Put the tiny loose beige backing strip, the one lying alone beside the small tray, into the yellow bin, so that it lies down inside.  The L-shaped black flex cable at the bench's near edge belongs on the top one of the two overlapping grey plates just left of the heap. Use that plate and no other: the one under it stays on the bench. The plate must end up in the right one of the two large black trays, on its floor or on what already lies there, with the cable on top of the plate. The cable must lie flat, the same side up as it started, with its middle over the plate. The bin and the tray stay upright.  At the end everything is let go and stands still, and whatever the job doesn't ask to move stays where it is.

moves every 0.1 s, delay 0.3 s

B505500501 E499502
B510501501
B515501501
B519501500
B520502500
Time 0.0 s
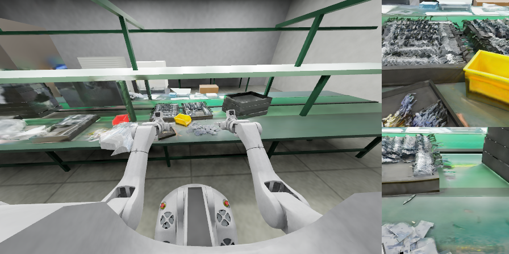C533 R562614441499545589600498502119e554591285 L452613439501544590600498500119e440591282 E500533

B521502501
B521502501
B521503501
B522503501
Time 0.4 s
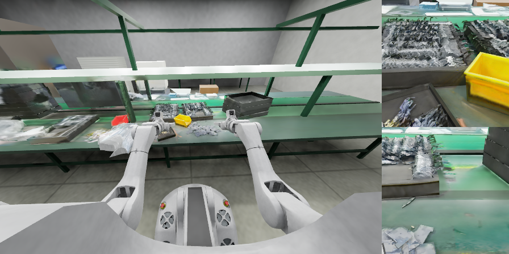C533 R561613441499545589600498502119e554591285 L451613439501544590600498500119e440591282 E500533

B522503501
B522503501
B522503501
B522503501
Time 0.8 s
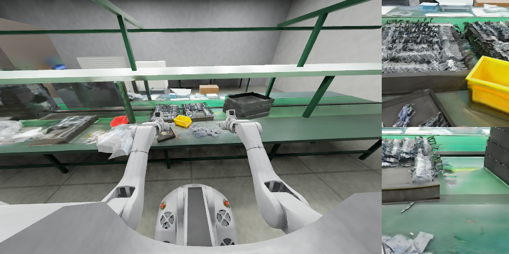C533 R560614442500545589600498502119e551591285 L450613440501544590600498499119e438591283 E500533

B521503501
B521503501
B521503501
B521504501
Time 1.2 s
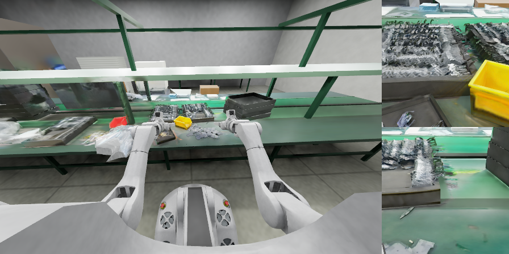C533 R559612440500545589600498501119e549589284 L449612439502544590600498498119e435589282 E500533

B522504501
B522504501
B522503501
B522503501
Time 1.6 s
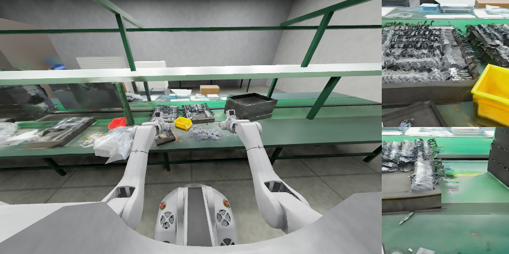C533 R559614438500545589600498502119e551591282 L449613436501544590600498499119e437591279 E500533

B522503501
B522503501
B522503501
B521503501
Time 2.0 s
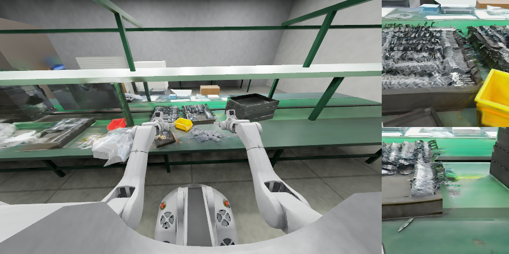C533 R559615442499545589600498502119e552592286 L449614440501544590600498500119e438592283 E500533

B521503501
B521504501
B521504501
B522504501
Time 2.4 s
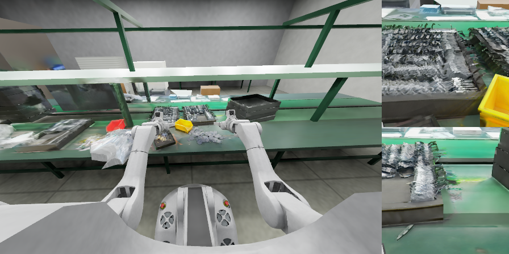C533 R561615442499545589600498502119e553592285 L450614440501544590600498500119e439592283 E500533

B522503501
B522503501
B522503501
B522503501
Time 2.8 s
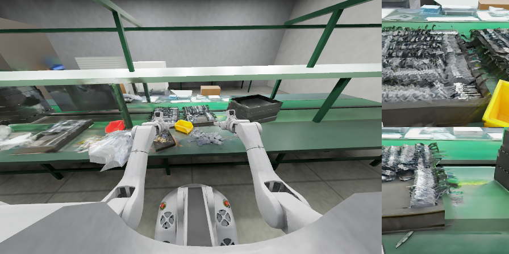C533 R560612440499545589600498502119e552590284 L450612438501544590600498500119e438589281 E500533

B522503501
B521503501
B521504501
B521504502
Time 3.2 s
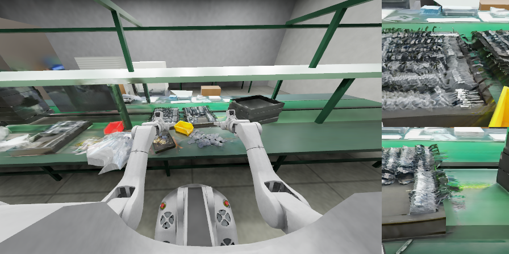C533 R560613442499545589600498502119e553590286 L450613440501544590600498500119e439590283 E500533

B521504502
B522503501
B522503501
B522503501
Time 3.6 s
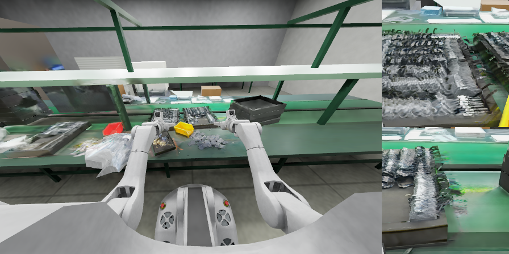C532 R560612447499545589600498502119e552590291 L450612445501544590600498500119e439590288 E500533

B522503501
B522503501
B522503501
B522503501
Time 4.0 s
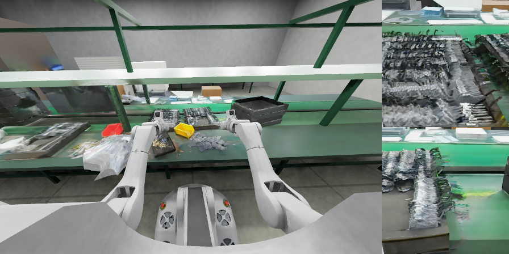C533 R561613443499545589600498502119e553590287 L451613441501544590600498499119e439590284 E500533

B521504501
B521504501
B521504501
B522503501
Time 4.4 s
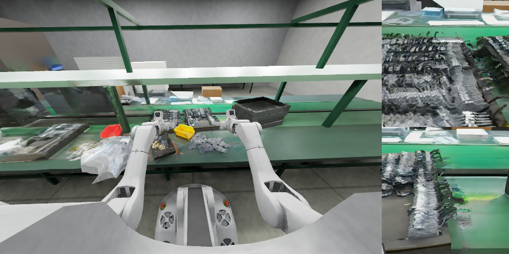C533 R561614441500545589600498502119e552591285 L450614440501544590600498499119e439591283 E500533

B522503501
B522503501
B522503501
B522503501
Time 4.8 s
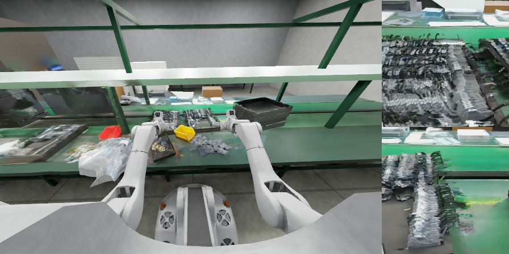C533 R561614441499545589600498502119e553591284 L451613438501544590600498500119e440591281 E500533

B521503501
B521503501
B521504501
B522504501
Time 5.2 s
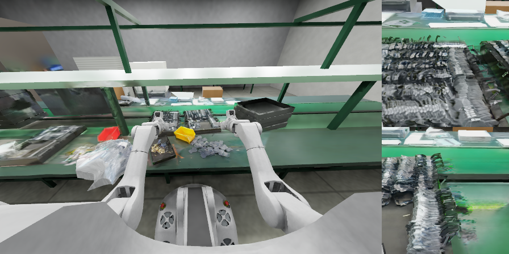C533 R559614442499545589600498502119e551592285 L449614440501544590600498499119e437592283 E500533

B522504501
B522503501
B522503501
B522503502
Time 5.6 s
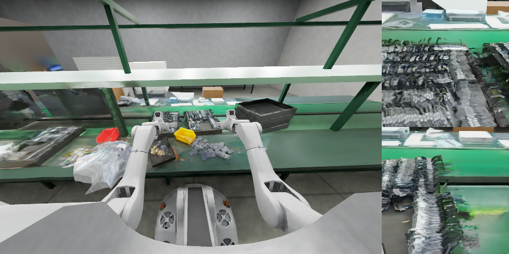C533 R559615440499545589600498502119e551592283 L449615438501544590600498499119e438592280 E500533

B522503501
B521503501
B521503501
B521503501
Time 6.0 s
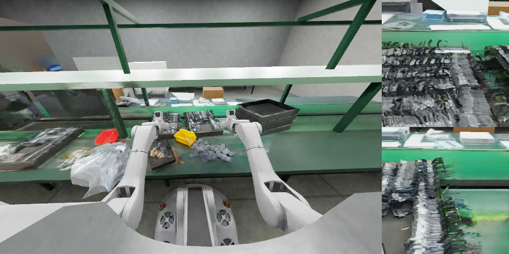C533 R558611442499545589600498502119e551588286 L448610439501544590600498500119e437588282 E500533

B521504501
B522504501
B522504501
B522503501
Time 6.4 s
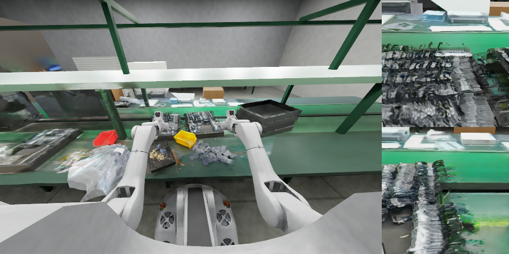C533 R558612441498545589600498503119e552589284 L448611437500544590600498501119e439589280 E500533

B522503501
B522503501
B522503501
B522503501
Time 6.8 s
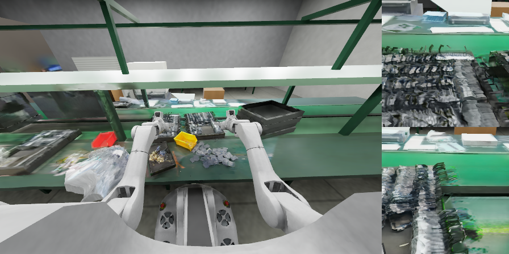C532 R563612440500545589600498502119e554589283 L453611438501544590600498499119e441589281 E500533

B522503501
B521503501
B521504501
B516503501
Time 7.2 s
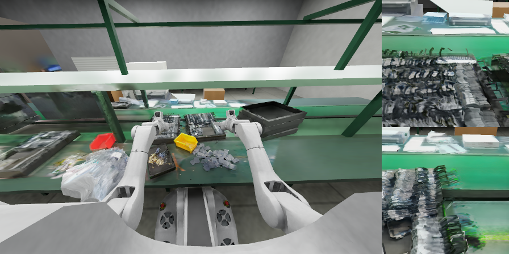C533 R559616440499545589600498502119e551593283 L449615438501544590600498500119e437593280 E500533

B512503501
B507502501
hold
hold
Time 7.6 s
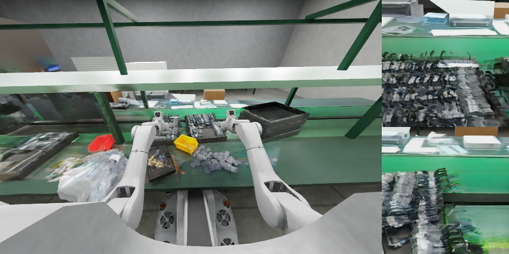C532 R561612442500545589600498501119e552590285 L451612440502544590600498499119e438590283 E500533

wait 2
R495501494498497499500
R490501487496495499500
R482502478493492498485
R477503472492489497485
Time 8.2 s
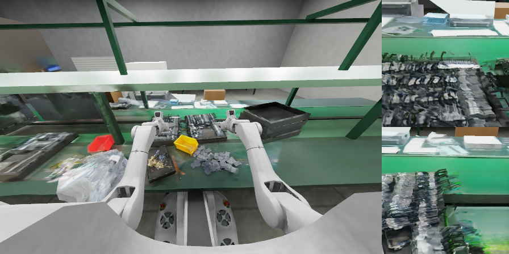C533 R553615440498546589600497503119e547592284 L443614437501544590600498500119e432592280 E500533

R481502475493491497493
R483502475493491497489
R478502472492489498488
R480500474492490497494
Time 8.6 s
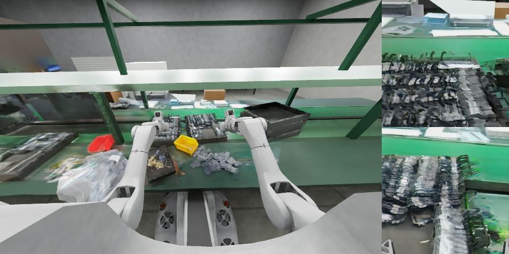C533 R546616431490553584599495515102e551593283 L443614437501544590600498500119e432592280 E500533

R481500474495489497488
R488498485496493498488
R489502481493494497495e566479517
R487502477491493496500e572469523
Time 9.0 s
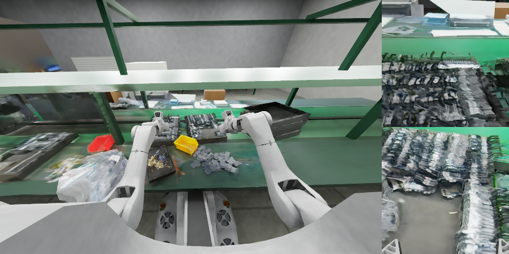C533 R538617419481562576595494529087e559593284 L443614437501544590600498500119e432592280 E500533

R485501468489490494489e573463525
R485500461487488493489e568458526
R487500459487488493494e559457525
R489500459487488493488e549456524
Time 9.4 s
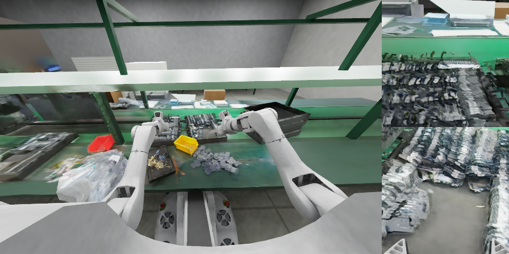C533 R531617413474566571592495539075e572590287 L443614437501544590600498500119e432592280 E500533

R490498463488488494488e539458523
R493495475492490495495e525465520
R491493482494492496489
R484497479493491496488
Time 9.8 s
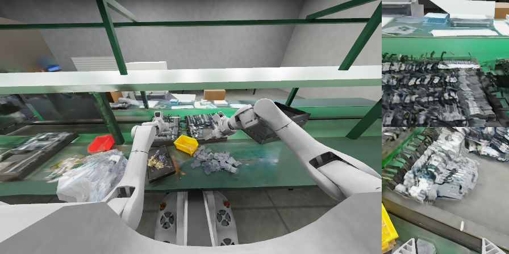C533 R521620397468578554584497555056e587578295 L443614437501544590600498500119e432592280 E500533

R484498479494490497494e508472518
R485496481495494496494e502476518
R482496479494498494494
R479497479494498494500
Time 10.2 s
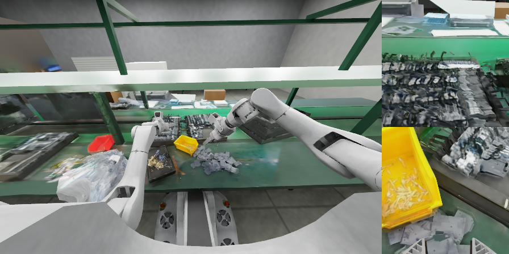C533 R516621385466586539575499567041e593567302 L443614437501544590600498500119e432592280 E500533

R484496489497499496500
R484497488496500496495e498475516
R480501480494500494495e495470520
R479494484495500494500
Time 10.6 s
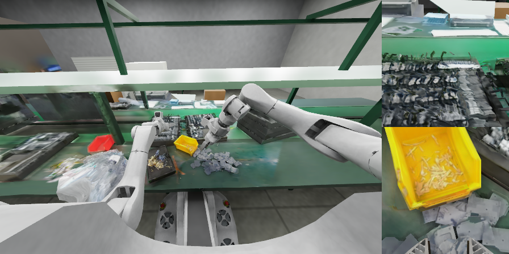C533 R509622374471591529571500570035e590560309 L443614437501544590600498500119e432592280 E500533

R484493491498500496500
R484496489497500496494e491468517
R480500481495500494494
R475497481495500494500
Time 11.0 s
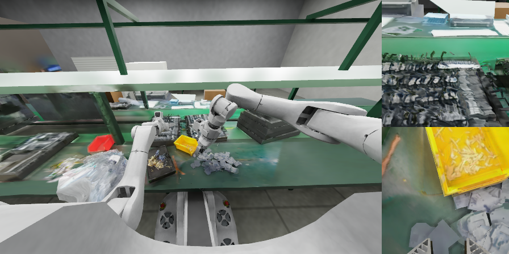C533 R502624364479596520570501571030e587551316 L443614437501544590600498500119e432592280 E500533

R481496490497499496500
R482497489497499496494
R480503478494499494494e469472515
R475503476494499492500e460470515
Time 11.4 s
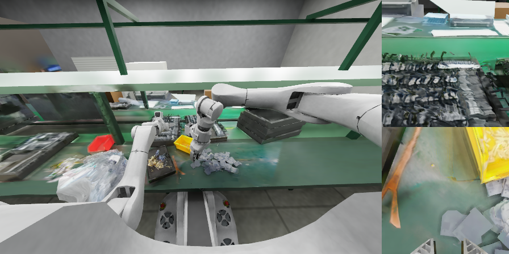C533 R495626355486598512570501571024e580540322 L443614437501544590600498500119e432592280 E500533

R480497488497500495500
R483501489498500497500
R486507485498500497500
R486508484497499497500e478482504
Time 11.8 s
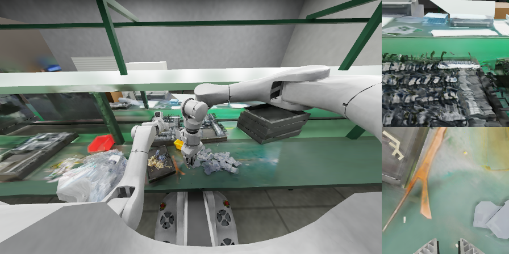C533 R488627346495600504569501572018e569531327 L443614437501544590600498500119e432592280 E500533

R489506488498500498500e480478504
R489500495500500499500
R493500496
R495503496e490484501
